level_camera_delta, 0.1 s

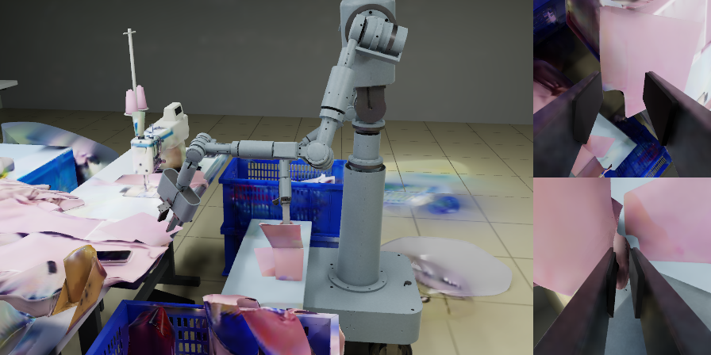R 83 903 1925, 2 80 -59, 0 60 80, 11. L -323 692 1468, -39 86 33, -65 -51 57, 40. Base. Head 0 47. Camera 1088, 0 34 94, 100 0 0

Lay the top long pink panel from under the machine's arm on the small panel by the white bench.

R504540555500501501489 L500500500500500500501 B500500500
